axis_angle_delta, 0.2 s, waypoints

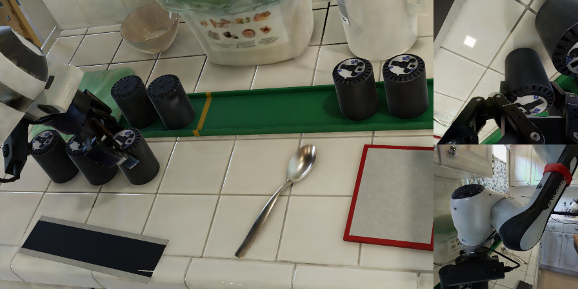R 548 318 62, 19 -30 -94, 86 51 1, 61. Camera 0 -202 708, 60 39 -70, 24 -92 -31

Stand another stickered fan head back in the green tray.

position: -0.1 -0.3 3.6; rotation: 0.00 0.86 -0.51 0.9; gripper: 2.0
